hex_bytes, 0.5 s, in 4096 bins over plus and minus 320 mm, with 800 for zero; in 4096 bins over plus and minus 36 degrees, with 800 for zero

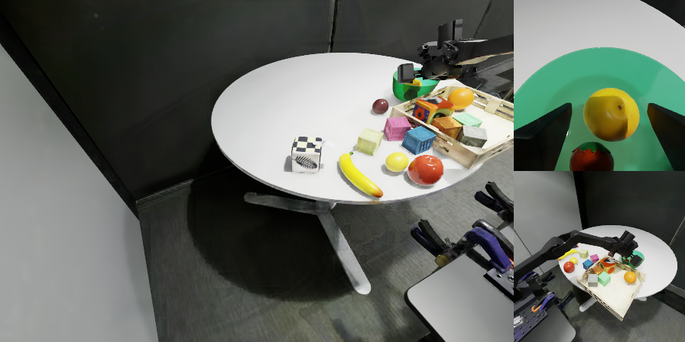R 536 451 876, 2 63 77, 100 0 -2, 67. Camera 527, -7 70 71, 99 10 0

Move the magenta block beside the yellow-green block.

82575763482374A82235E
